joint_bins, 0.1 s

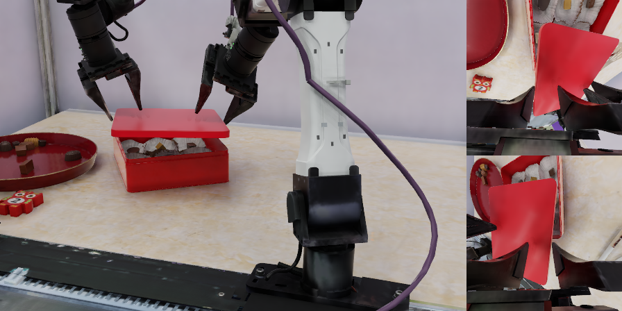R joints 29 105 84 -31 -19 15, 367 -28 146, 33 57 -75, 43 -80 -43, 53. L joints -23 94 78 -54 2 -60, 318 134 148, 29 -17 -94, 56 -77 31, 52. Camera -683 -397 435, 90 28 -32, 30 -95 0

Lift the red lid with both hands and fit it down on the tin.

129 136 138 126 129 128 148 133 131 131 127 131 133 148
